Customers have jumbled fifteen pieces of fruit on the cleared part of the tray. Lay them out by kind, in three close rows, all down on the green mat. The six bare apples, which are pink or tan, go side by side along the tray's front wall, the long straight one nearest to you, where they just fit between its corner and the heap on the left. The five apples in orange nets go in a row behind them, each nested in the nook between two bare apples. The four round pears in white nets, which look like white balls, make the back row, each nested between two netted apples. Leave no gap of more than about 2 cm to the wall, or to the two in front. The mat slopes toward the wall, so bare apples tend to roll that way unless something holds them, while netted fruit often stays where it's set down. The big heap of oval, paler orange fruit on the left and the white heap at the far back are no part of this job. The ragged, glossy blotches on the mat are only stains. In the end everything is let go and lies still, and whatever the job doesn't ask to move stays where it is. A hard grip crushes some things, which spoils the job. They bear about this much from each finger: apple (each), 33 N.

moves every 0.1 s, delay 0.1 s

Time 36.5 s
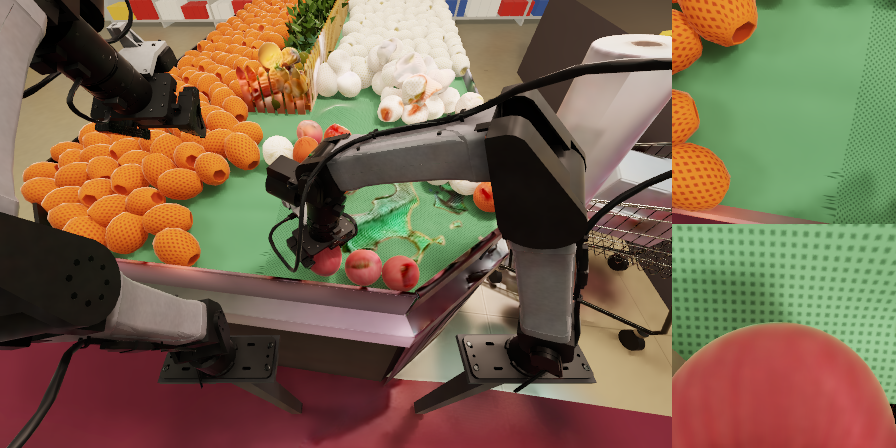C550 R486624330490599505577504564085 L429560350499588547600501501094

R502530497498500495507
R503530496497500495500
R504530496497500494500
R505529496497500494500
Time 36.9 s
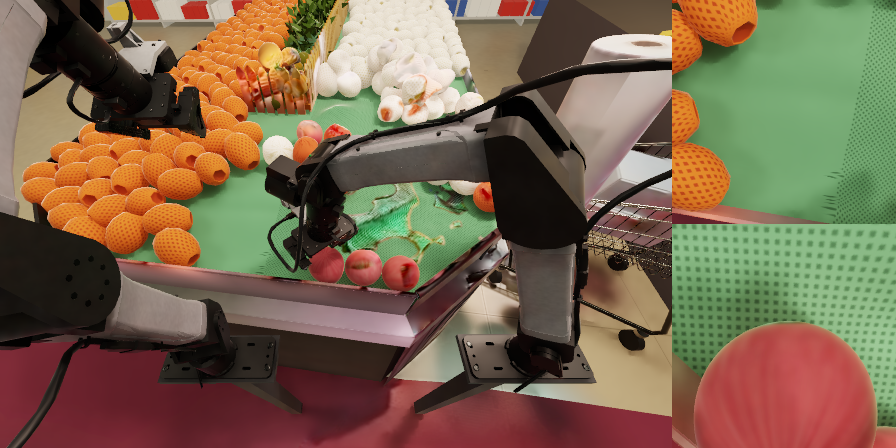C550 R485625331489599506576505564093 L429560350499588547600501501094

R507526495497501494500
R506516497498501496500
R502505499
hold
